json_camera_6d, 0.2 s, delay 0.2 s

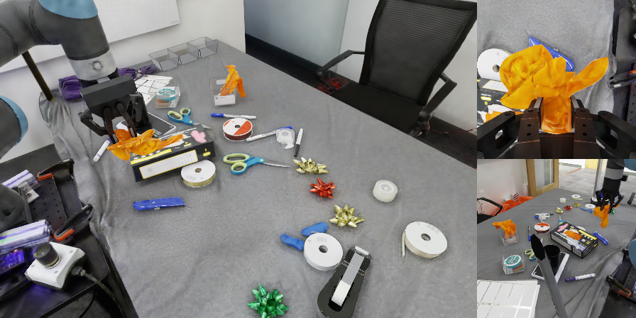R -261 -54 665, 6 73 68, -82 42 -38, 28. Camera 614, -5 -73 -68
{"arm": {"position": [-0.261, -0.054, 0.665], "rotation": [0.568, 0.536, -0.625, -0.821, 0.421, -0.385], "gripper": 0.028}}

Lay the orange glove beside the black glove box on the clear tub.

{"arm": {"position": [-0.145, -0.160, 0.703], "rotation": [0.813, 0.361, -0.457, -0.580, 0.578, -0.574], "gripper": 0.018}}
